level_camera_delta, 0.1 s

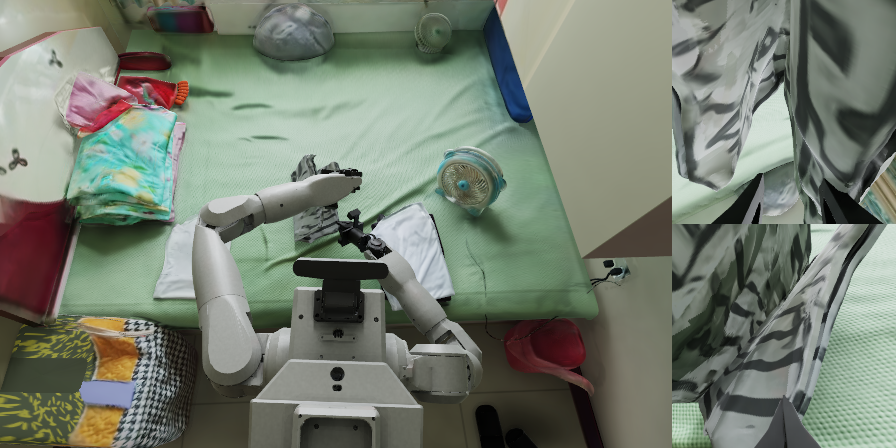R 21 1362 705, -65 35 68, 76 32 56, 0. L -33 1249 832, -47 73 50, -88 -45 -17, 33. Camera 1468, 1 89 46, 100 -1 0

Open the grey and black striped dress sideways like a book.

R499497500501499500500 L507507499497501502501
